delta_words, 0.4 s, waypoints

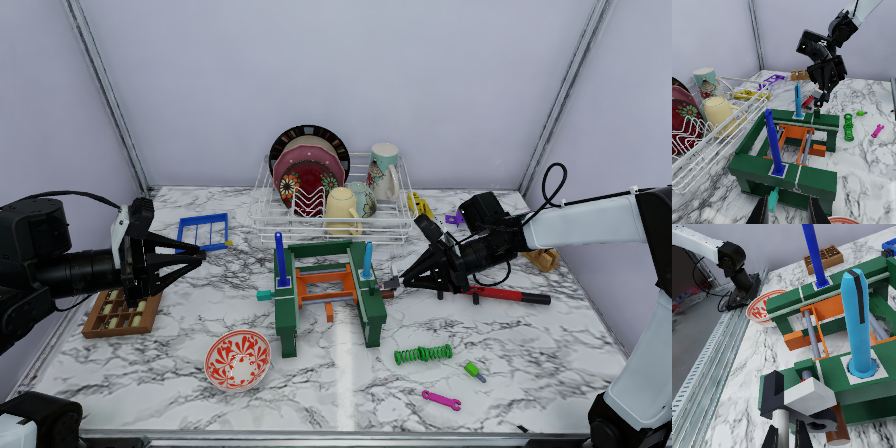R 142 505 445, -93 29 -21, -9 38 92, 9. L -212 393 387, 88 19 43, 42 7 -90, 24. Camera 652, 1 64 77, 100 -2 0

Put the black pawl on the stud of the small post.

R left 9 up 1 near 1 tipnear 1 ccw 1 tipleft 2 close 9 L right 0 close 1
